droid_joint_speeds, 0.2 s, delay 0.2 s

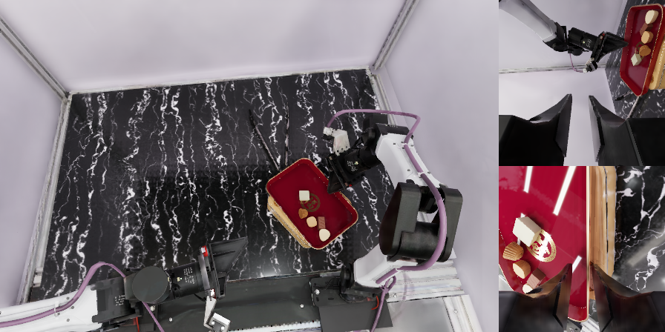R joints -13 99 67 -61 -29 -40, 271 -303 87, 7 49 -87, 45 -79 -41, 26. L joints -81 52 29 16 -1 87, 94 -31 273, 18 -98 -11, -6 10 -99, 20. Camera -19 -45 915, 41 -3 -91, -9 -100 -1

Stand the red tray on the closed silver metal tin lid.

[-0.05, 0.04, 0.54, -0.46, -0.01, -0.05, 0.69, 0.00, 0.00, 0.00, 0.00, 0.00, 0.00, 0.77]
